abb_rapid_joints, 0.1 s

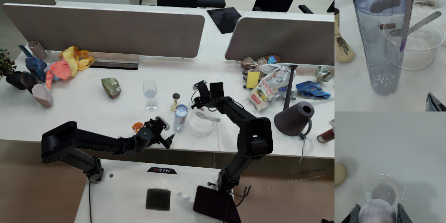R joints 12 94 61 -13 -16 -19, 424 -170 104, 56 41 -72, 59 -81 0, 32. L joints -64 81 26 35 -19 -6, 221 -19 119, 67 -65 -36, -70 -72 -1, 87. Camera -161 -26 897, 53 2 -85, 7 -100 2
T_ROB_R: MoveAbsJ [11.9,94.1,60.8,-12.7,-16.2,-18.6], vmax, fine, tool0;
T_ROB_R: g_MoveTo 32.3;
T_ROB_L: MoveAbsJ [-63.9,81.3,26.0,34.6,-19.1,-5.6], vmax, fine, tool0;
T_ROB_L: g_MoveTo 86.9;

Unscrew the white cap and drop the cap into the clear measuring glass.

T_ROB_R: MoveAbsJ [13.0,99.6,61.4,-6.9,-15.5,-17.7], vmax, fine, tool0;
T_ROB_R: g_MoveTo 17.8;
T_ROB_L: g_MoveTo 87.6;
